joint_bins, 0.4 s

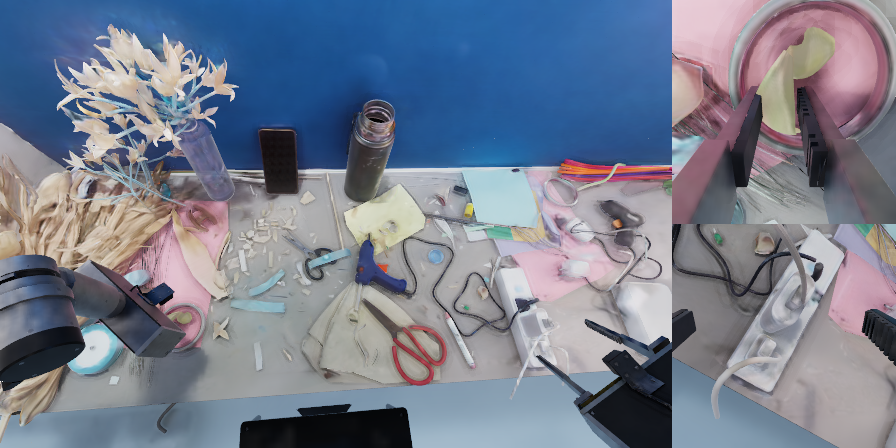R joints 99 -57 -76 -138 39 111 -19, 309 -393 134, 57 1 -82, 49 -81 32, 92. L joints -121 -70 144 -105 -38 106 -19, 397 300 30, 0 1 -100, -64 -77 -1, 18. Camera 306 22 622, 43 -8 -90, -7 -100 6

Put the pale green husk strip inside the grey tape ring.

128 128 128 128 128 128 128 255 128 129 128 128 127 128 129 90
